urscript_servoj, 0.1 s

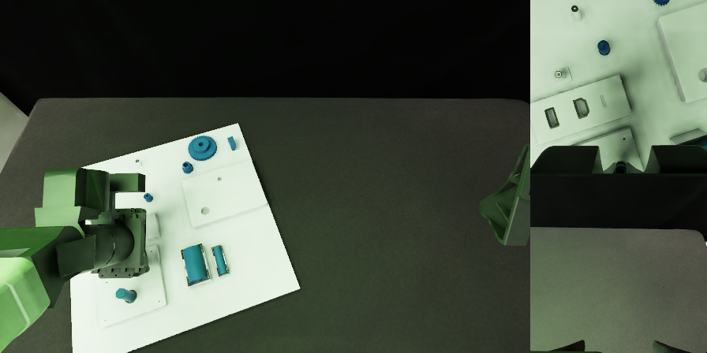R joints 0 73 72 -42 0 0, 336 -253 232, 73 -1 -68, -1 -100 1, 74. L joints 3 94 56 -32 1 1, 312 261 38, 35 0 -94, 3 -100 1, 9. Camera 201 32 567, 47 3 -88, 1 -100 -2
servoj([-0.0002, 1.2695, 1.2617, -0.7404, 0.0043, -0.0037]) # right
rq_move(0) # right
servoj([0.0440, 1.6348, 0.9811, -0.5585, 0.0157, 0.0107]) # left
rq_move(223) # left

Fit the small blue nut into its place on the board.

servoj([0.0422, 1.4751, 0.7580, -0.3057, 0.0050, 0.0042]) # left
rq_move(255) # left
